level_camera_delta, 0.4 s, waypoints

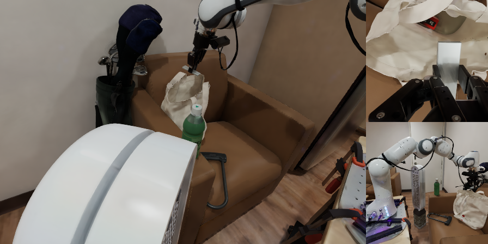R 74 310 846, -17 98 10, -52 0 -85, 29. Camera 483, 6 59 80, 100 -9 0

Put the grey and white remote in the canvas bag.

R495591503501499501471
